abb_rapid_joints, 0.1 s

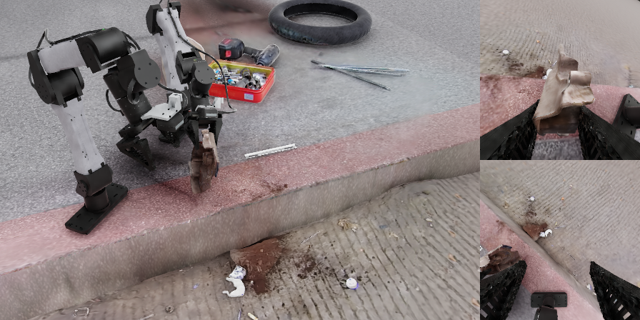R joints -14 78 100 -84 -6 -12, 279 -282 312, 48 -1 -88, -2 -100 1, 94. L joints -40 63 36 -11 12 -8, 232 -11 149, 45 -65 -61, -68 -69 24, 49. Camera 754 -940 881, -33 73 -59, 91 41 0
T_ROB_R: MoveAbsJ [-14.2,77.8,99.7,-83.8,-5.6,-12.1], vmax, fine, tool0;
T_ROB_R: g_MoveTo 94.0;
T_ROB_L: MoveAbsJ [-40.0,62.9,35.7,-11.3,11.6,-8.2], vmax, fine, tool0;
T_ROB_L: g_MoveTo 48.7;

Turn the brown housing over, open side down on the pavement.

T_ROB_L: MoveAbsJ [-45.2,61.6,38.1,-14.3,-3.5,2.6], vmax, fine, tool0;
T_ROB_L: g_MoveTo 6.3;
